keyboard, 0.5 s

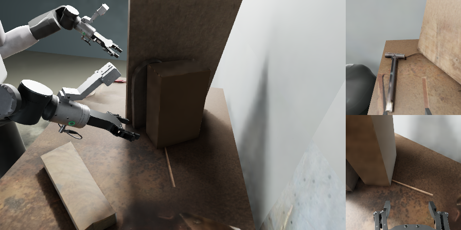R -92 402 505, 68 58 45, 54 2 -84, 70. L -245 397 1102, 82 57 -1, -4 4 -100, 70. Camera 608, 5 56 82, 100 -8 0

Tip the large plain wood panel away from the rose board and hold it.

L> d80 r59 s109 i11 e7 l16
